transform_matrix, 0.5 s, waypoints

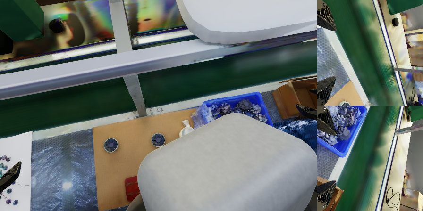R 267 -558 207, 72 39 -57, 47 -88 -1, 92. L 271 560 218, 72 -38 -58, -48 -88 -3, 92. Camera 137 54 843, 32 -7 -95, -21 -98 0
right matrix: 0.506 0.469 0.724 0.267 0.258 -0.883 0.392 -0.558 0.823 -0.011 -0.567 0.207; gripper: 0.092
left matrix: 0.495 -0.481 0.724 0.271 -0.295 -0.876 -0.381 0.560 0.817 -0.025 -0.576 0.218; gripper: 0.092

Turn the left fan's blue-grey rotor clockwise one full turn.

left matrix: 0.557 -0.323 0.765 0.260 -0.209 -0.946 -0.248 0.531 0.804 -0.021 -0.595 0.206; gripper: 0.084
